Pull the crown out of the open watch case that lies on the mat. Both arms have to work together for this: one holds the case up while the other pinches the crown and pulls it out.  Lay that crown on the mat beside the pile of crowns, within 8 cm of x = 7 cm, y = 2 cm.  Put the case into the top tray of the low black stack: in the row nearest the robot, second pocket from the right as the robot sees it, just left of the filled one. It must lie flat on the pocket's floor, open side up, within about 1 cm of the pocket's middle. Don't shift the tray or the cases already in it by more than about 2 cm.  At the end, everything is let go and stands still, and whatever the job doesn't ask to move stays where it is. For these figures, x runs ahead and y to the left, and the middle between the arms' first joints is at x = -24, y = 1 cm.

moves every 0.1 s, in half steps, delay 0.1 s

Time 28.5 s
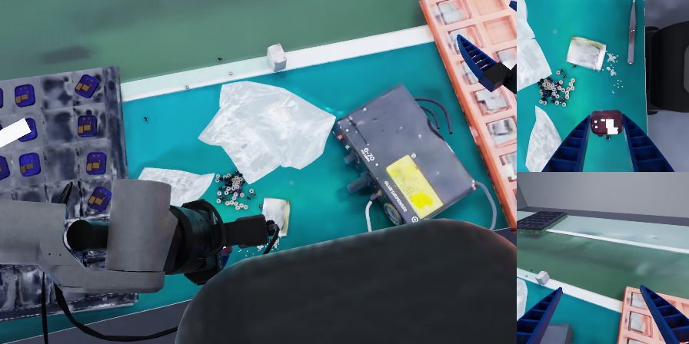C577 R589664348447529580584502555102e614636226 L486701267527596505516501401039e408605257

L503482515508518493490
L505482513508518491490
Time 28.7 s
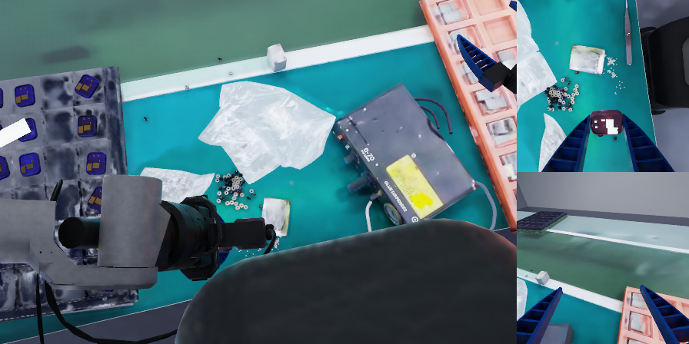C577 R589664348447529580584502555102e614636226 L486699268530595506508504400039e407603257

L504480517512524490490
L502484517510520494490
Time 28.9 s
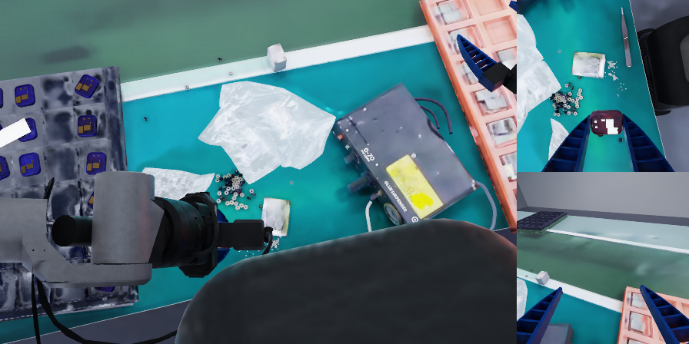C577 R589664348447529580584502555102e614636226 L487697270534594506500507400039e406601256

L503484515510518494490
L506482522512522492490e488490487
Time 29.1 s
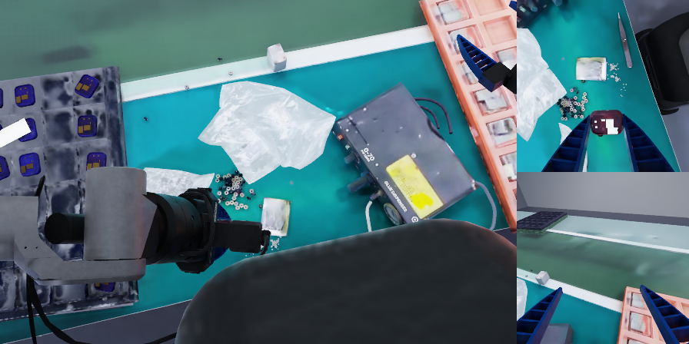C577 R589664348447529580584502555102e614636226 L488695271537593507492511401039e405599255

L504484519512520492490
L504492511523548499490
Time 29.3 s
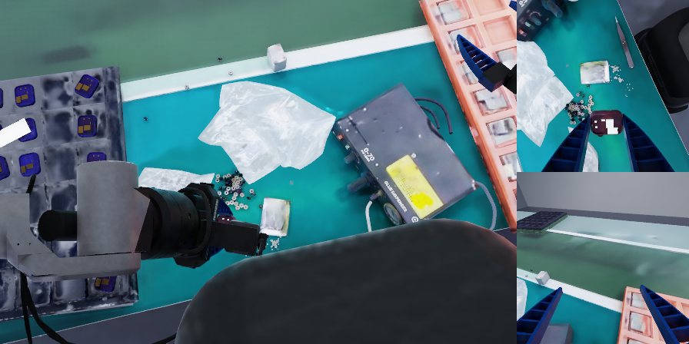C577 R589664348447529580584502555102e614636226 L488693273540591508484515403039e404598254

L500498502538582506490
L498500502543590509490
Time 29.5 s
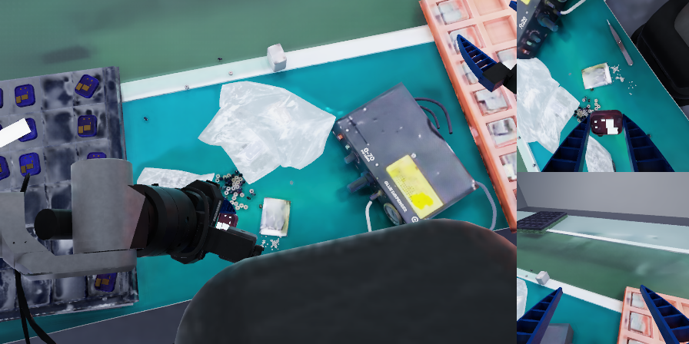C577 R589664348447529580584502555102e614636226 L488693274542591508462526411039e404596254

L500500500543592509490e505490505
L502500498541592509490e502496502
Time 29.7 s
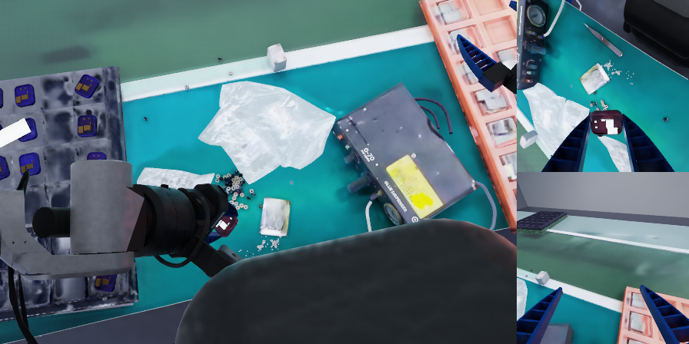C577 R589664348447529580584502555102e614636226 L488693274541591509433537435039e405594255

L502500500539590508490
L500500500541590509490
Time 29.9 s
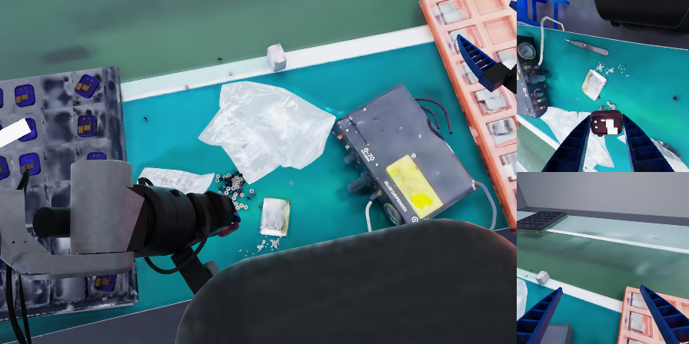C577 R589664348447529580584502555102e614636226 L488693274541591508415542469039e405593256

L500498502543590509490e505488505
L500500500541592509490e503494503
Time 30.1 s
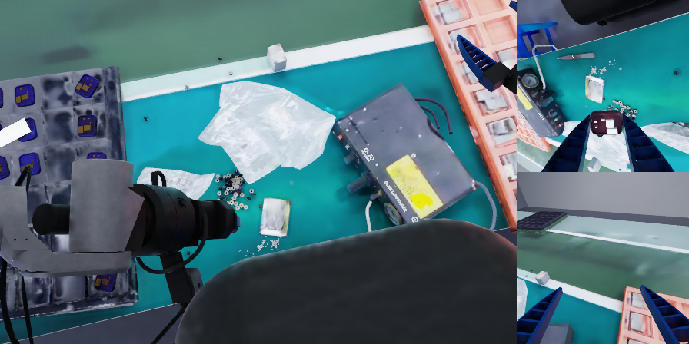C577 R589664348447529580584502555102e614636226 L488693274541591509409540507039e406591257

L502500498539590508490
L500500502541590509490
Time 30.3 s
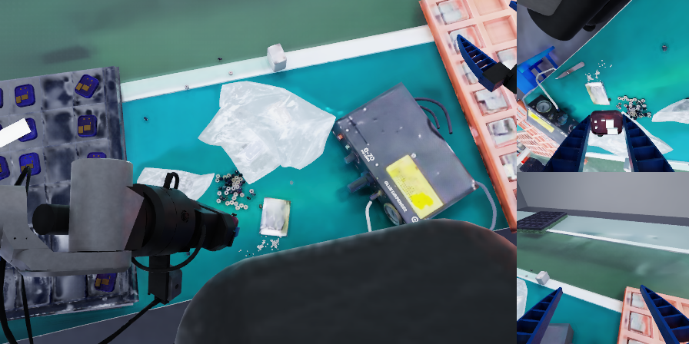C577 R589664348447529580584502555102e614636226 L488693274541591508417534544039e407590257

L500500500543592509490
L498500502543592509490e512482509
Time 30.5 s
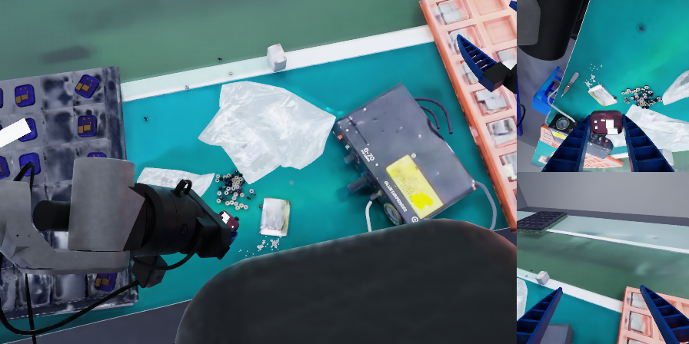C577 R589664348447529580584502555102e614636226 L488693274541591509437522574039e409587259

L500500500541594509490e507492504
L502500500522550505490
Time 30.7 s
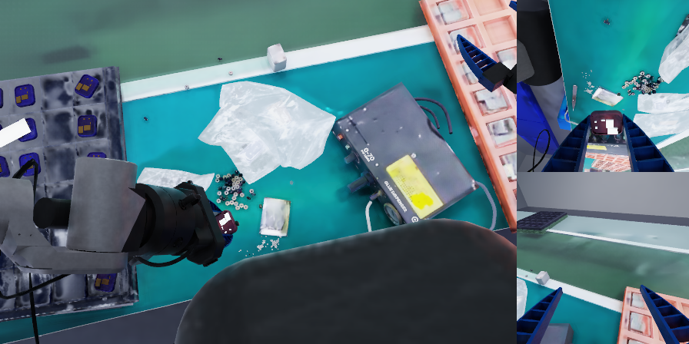C577 R589664348447529580584502555102e614636226 L488693274541591509467506594039e411585260

L502500502504508501490
hold
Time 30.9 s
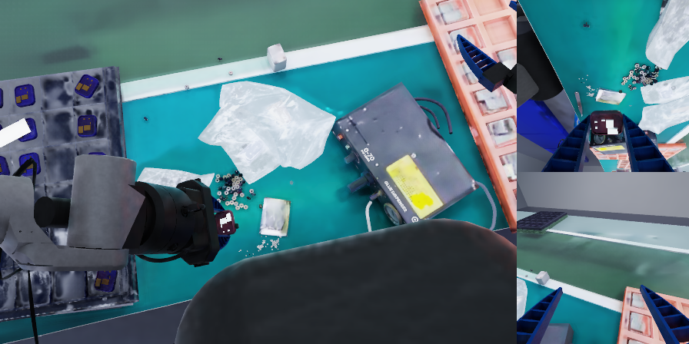C577 R589664348447529580584502555102e614636226 L488693274541591508479500598039e411585260

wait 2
R481508494498494500500e498502502
R427532478495480497500e492508507
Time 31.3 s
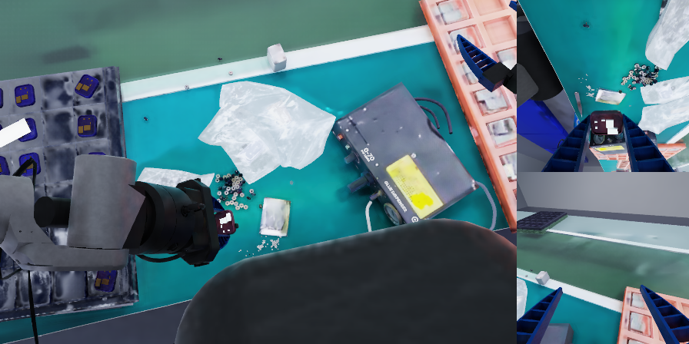C577 R589664348447529580583502555102e614636226 L488693274541591509479500598039e411585260

R355558452491462494500e483518511
R295574417489444494500e476526515
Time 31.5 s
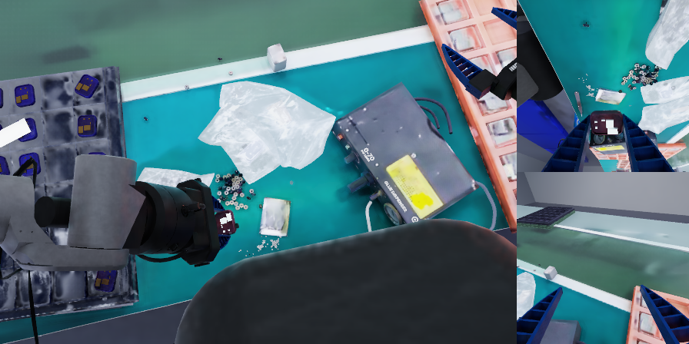C577 R579669345441532574578501562102e613637227 L488693274541591509479500598039e411585260

R262576381491430494500e470530518
R253568346491422494500e467532521
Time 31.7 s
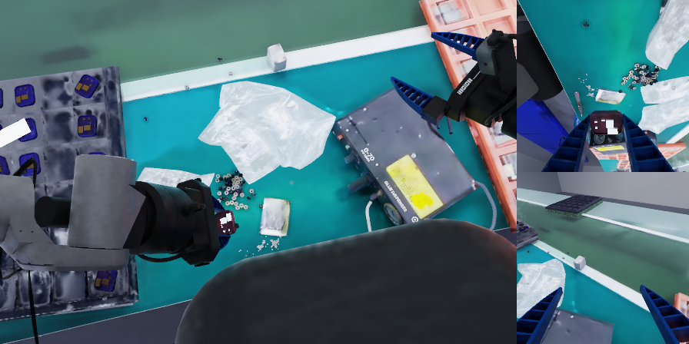C577 R557677335427537558563502578102e611640229 L488693274541591509479500598039e411585260

R263552320495418495500e464530523
R291532305500420498500e463528521
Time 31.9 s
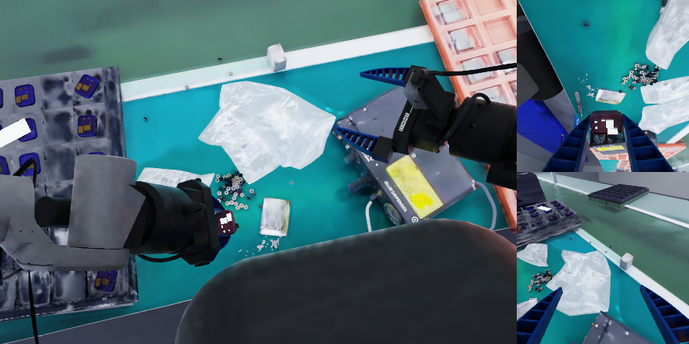C577 R533684318415541534538503592102e607643231 L488693274541591508479500598039e411585260

R329518305502426498500e465526519
R370508325504434501500e468522518
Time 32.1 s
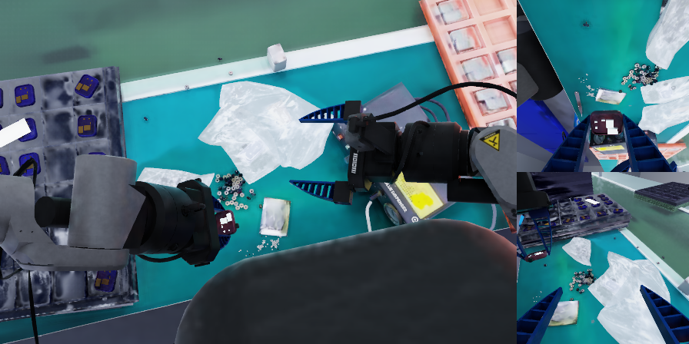C577 R513687298410542509511502599102e604646233 L488693274541591508479500598039e411585260

R411500362504448501500e474516515
R453498416502470500500e486510509
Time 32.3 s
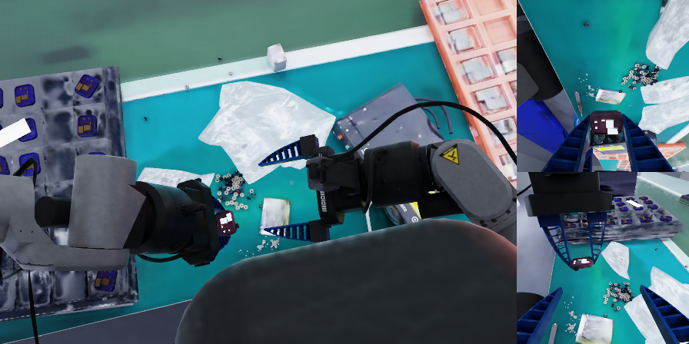C577 R501688281410542490489501599102e601648234 L488693274541591508479500598039e411585260

R481496467502488502500e495504503
R495498493
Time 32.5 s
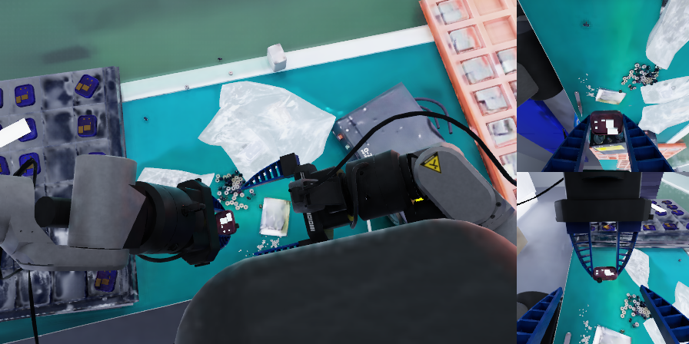C577 R497688274411542482481500598102e600649235 L488693274541591508479500598039e411585260

hold
hold
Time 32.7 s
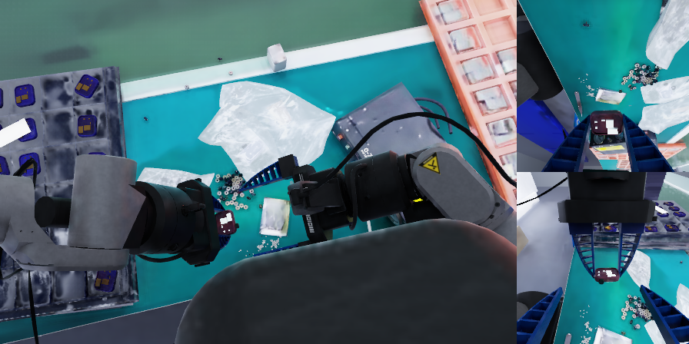C577 R497688274411541482480500598102e600649235 L488693274541591508479500598039e411585260

hold
R492502498500500500460
R484506497500500500460
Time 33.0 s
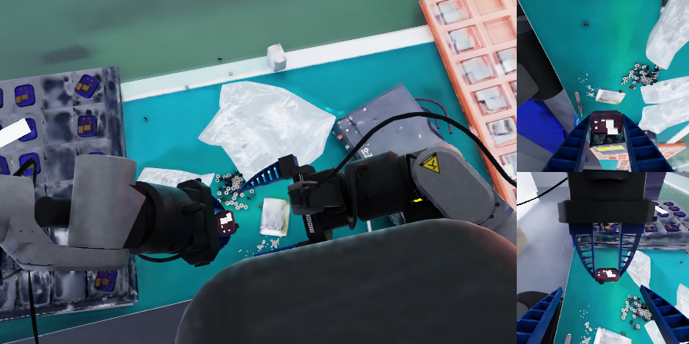C577 R497688274411541482480500598096e599649235 L488693274541591508479500598039e411585260

R482506496500500500460
R484506497500500500460
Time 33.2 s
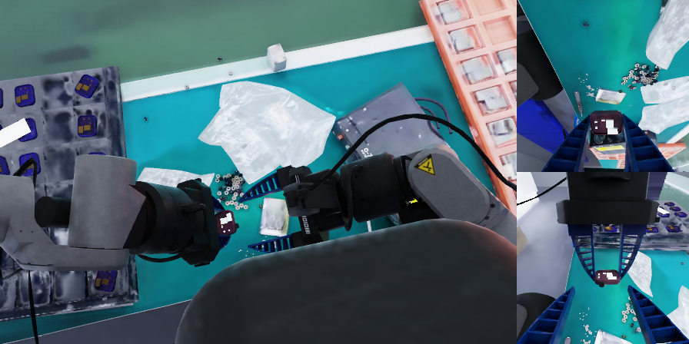C577 R495688273411541482480500598064e599649235 L488693274541591508479500598039e411585260

R490504498500500500460
R492504498498500500474
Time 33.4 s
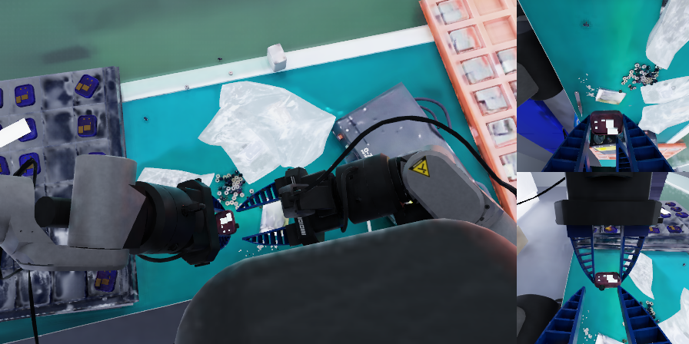C577 R494689273411541482480499598034e598650235 L488693274541591508479500598039e411585260

R490506500500500500490
R490506500
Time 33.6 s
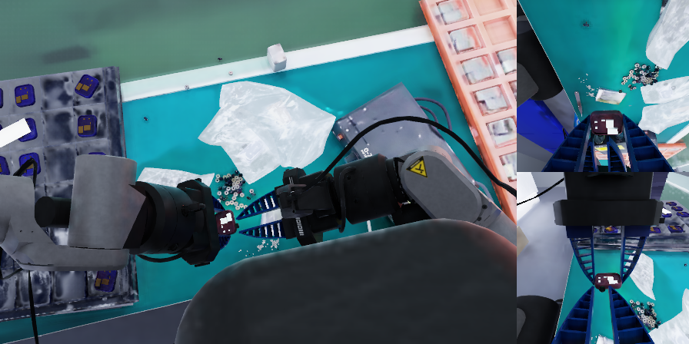C577 R493689273411541481480500598017e597650236 L488693274541591508479500598039e411585260

R492504498
R494504499
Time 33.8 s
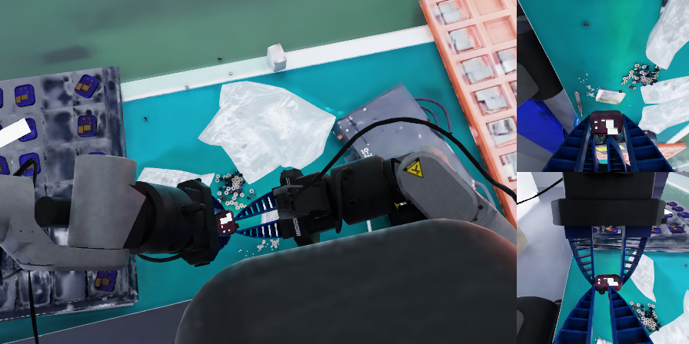C577 R492690273411541481479500598017e597650236 L488693274541591508479500598039e411585260

R494502499
R496502501
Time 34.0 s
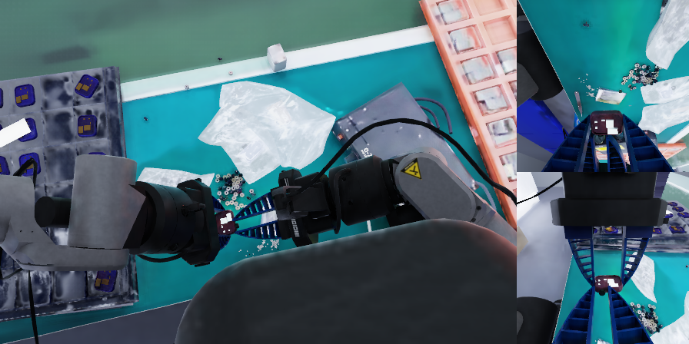C577 R492690273411541481479500598017e596651236 L488693274541591508479500598039e411585260

hold
hold
